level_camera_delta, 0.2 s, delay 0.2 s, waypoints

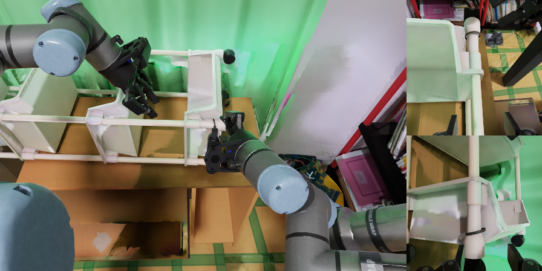R 80 586 468, -25 50 83, 0 -86 51, 53. L -105 570 518, 54 84 -9, -1 -9 -100, 55. Camera 847, 4 80 60, 100 -4 0

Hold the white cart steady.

R500495497499500500499 L497493501500500500499
